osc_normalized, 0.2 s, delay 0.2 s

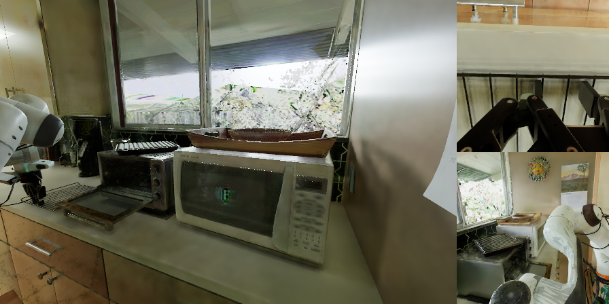R 317 631 14, 7 1 -100, -13 99 0, 45. Camera 31 -590 422, 86 47 -18, 48 -88 0

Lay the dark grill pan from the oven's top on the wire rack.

[0.006, 0.001, 0.002, -0.003, 0.000, -0.001, 0.01]
